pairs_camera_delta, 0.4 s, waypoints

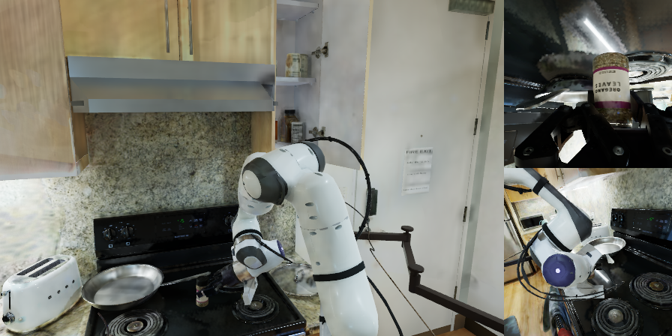R -182 450 1178, -82 51 26, -21 15 -97, 45. Camera 769, 0 -98 -18

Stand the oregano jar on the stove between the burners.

position x=+5 y=+57 z=+6 rotation rx=+1.0 ry=-0.8 rz=-2.4 grip=-40
